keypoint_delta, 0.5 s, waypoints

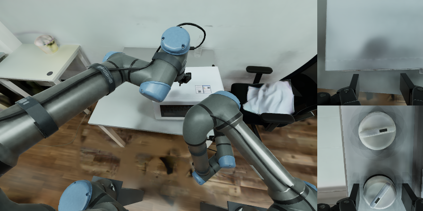R 303 744 430, 6 0 100, -100 -3 6, 51. L 37 483 441, 3 93 37, 100 0 -7, 50. Camera 919, -6 83 55, 100 8 0

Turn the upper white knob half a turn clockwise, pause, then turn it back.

R501500501504498500495498500 L500500500504500500495500500
